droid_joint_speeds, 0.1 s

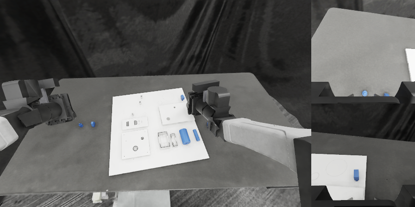R joints 5 114 62 25 -5 -2, 520 -195 42, 88 16 -45, 17 -99 -1, 39. L joints 10 103 74 -16 0 0, 459 328 94, 70 12 -70, 17 -99 0, 38. Camera 157 -11 544, 61 -2 -79, -6 -100 -2

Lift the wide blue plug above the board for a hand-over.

[0.02, 0.08, 0.03, 0.11, -0.02, -0.01, 0.47, 0.00, 0.00, 0.00, 0.00, 0.00, 0.00, 0.49]
